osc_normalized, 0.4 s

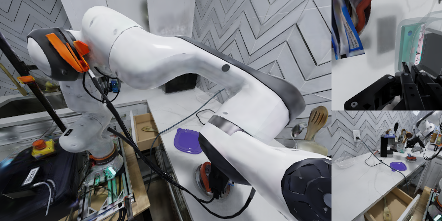R 503 -401 135, 57 33 -75, 53 56 64, 7. Camera 157 -478 515, 35 74 -57, 90 -44 -2

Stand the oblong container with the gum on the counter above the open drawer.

[-0.069, 0.284, 0.061, -0.021, 0.036, -0.091, 1.00]
